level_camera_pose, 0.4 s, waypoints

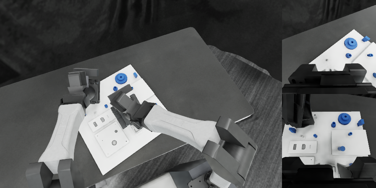R -46 727 222, -30 85 42, 82 1 57, 62. L -213 726 320, 3 78 62, 100 0 -5, 31. Camera 762, 0 91 42, 100 0 0
R488682305470585542582501557062 L447681330503578562600500495031

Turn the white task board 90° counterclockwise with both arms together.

R489684305471587541582500558062 L448685331502579561600500497031
